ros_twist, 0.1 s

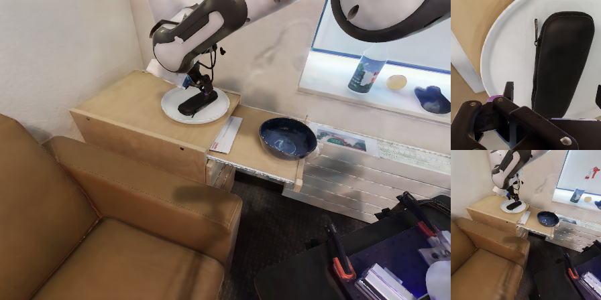R 757 268 84, 24 -24 -94, 83 56 7, 85. Camera 83 430 492, 65 -28 -71, -34 -94 5

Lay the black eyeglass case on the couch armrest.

twist: {linear: {x: 0.031, y: -0.028, z: -0.086}, angular: {x: -0.02, y: 0.03, z: 0.00}}
gripper: {position: 0.085}
